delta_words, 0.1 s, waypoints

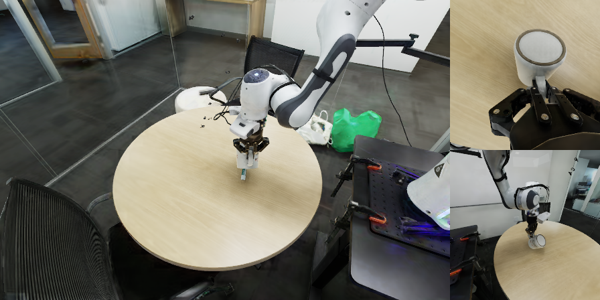R 89 617 605, 2 100 8, 100 -2 4, 18. Camera 741, -1 70 72, 100 1 0

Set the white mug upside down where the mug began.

R left 12 up 17 away 36 tipaway 1 cw 1 tipleft 1 close 18
